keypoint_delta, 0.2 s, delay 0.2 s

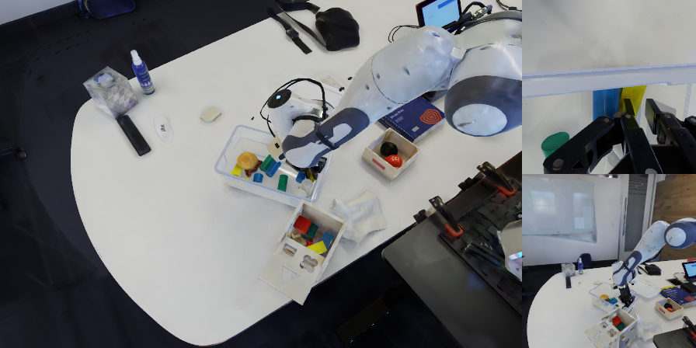R 155 930 583, 34 94 -8, 88 -35 -34, 20. Camera 968, -1 85 53, 100 1 0

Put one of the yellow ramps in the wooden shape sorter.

R494499502503498499495501502
